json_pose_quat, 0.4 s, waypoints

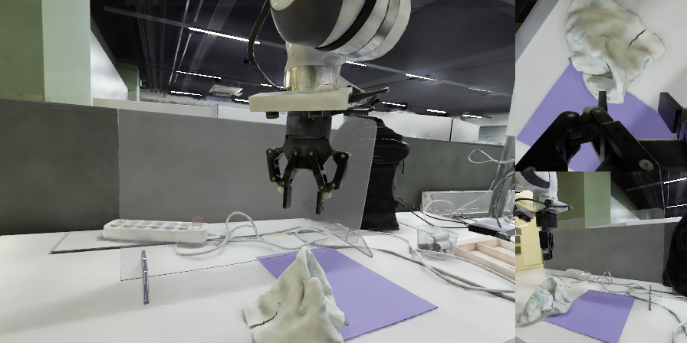R 414 78 212, -1 -1 -100, 78 63 -2, 55. Camera 53 317 310, 92 -39 -10, -38 -92 6
{"arm": {"position": [0.414, 0.078, 0.212], "rotation": [0.003, -0.430, -0.903, 0.007], "gripper": 0.055}}

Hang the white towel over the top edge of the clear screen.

{"arm": {"position": [0.414, 0.074, 0.165], "rotation": [0.000, -0.397, -0.918, -0.004], "gripper": 0.067}}
